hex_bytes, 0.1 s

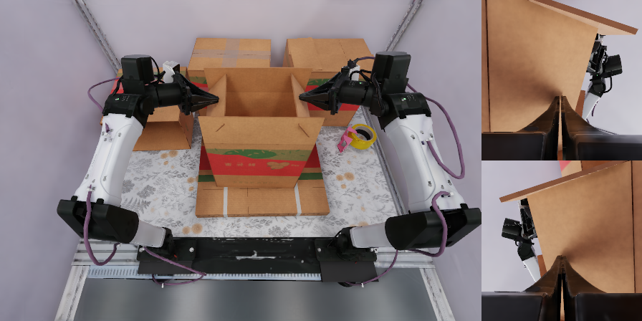R 163 447 448, -81 31 51, 25 95 -19, 0. L -85 450 449, 85 30 44, 24 -95 18, 0. Camera 855, -2 87 49, 100 2 0

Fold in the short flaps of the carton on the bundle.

7CB82A8657AD7F37F6FFF7CE7E786A8537EB80EFFF
